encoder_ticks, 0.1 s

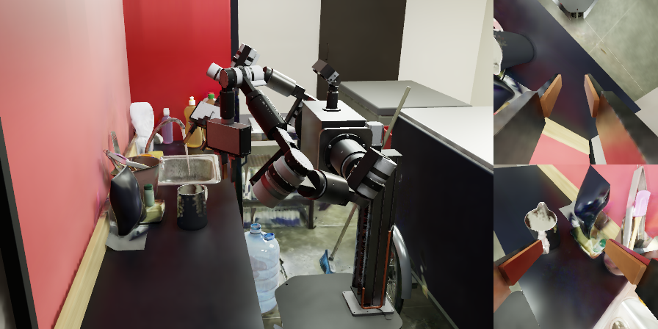R joints 29 97 0 -69 89 57 28, 534 93 244, 53 52 -66, 79 -60 16, 74. L joints -32 53 -13 -90 -120 120 73, 430 445 251, -1 0 -100, -67 74 1, 28. Camera 512 1775 774, -9 -93 -34, -99 10 0
2373,3149,2049,1262,3057,2699,2364,74,1688,2656,1895,1022,688,3416,2880,28

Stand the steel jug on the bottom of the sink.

2295,3195,2079,1298,3037,2673,2352,74,1688,2656,1895,1022,688,3416,2880,28
